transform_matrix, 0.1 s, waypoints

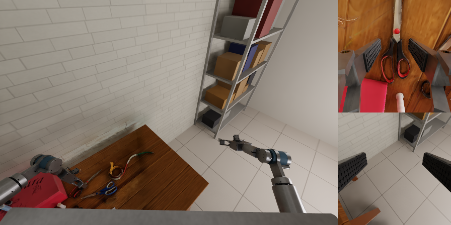R 628 -382 196, 74 3 -67, 3 -100 -1, 93. L 393 548 25, 11 -7 -99, -51 -86 1, 50. Base. Camera 49 3 941, 75 0 -66, 1 -100 1
right matrix: 0.667 0.031 0.745 0.628 0.015 -0.999 0.029 -0.382 0.745 -0.008 -0.667 0.196; gripper: 0.093
left matrix: 0.853 -0.510 0.114 0.393 -0.504 -0.860 -0.075 0.548 0.136 0.006 -0.991 0.025; gripper: 0.050
base: 0.000 0.000 0.000

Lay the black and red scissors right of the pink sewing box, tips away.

right matrix: 0.669 0.033 0.743 0.628 0.015 -0.999 0.030 -0.382 0.743 -0.009 -0.669 0.196
left matrix: 0.860 -0.497 0.120 0.393 -0.491 -0.868 -0.075 0.548 0.141 0.006 -0.990 0.018
